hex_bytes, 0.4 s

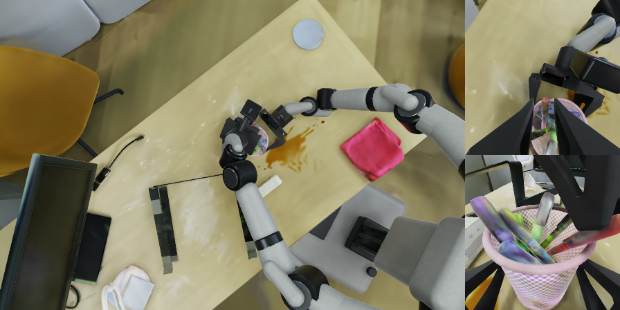R 68 1151 123, -74 18 -64, -66 -1 76, 84. L 59 1076 161, 42 78 47, 84 -14 -52, 25. Camera 1200, 0 100 7, 100 0 0

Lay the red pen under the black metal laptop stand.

8008008008008008002508097F27E781A806807EAB
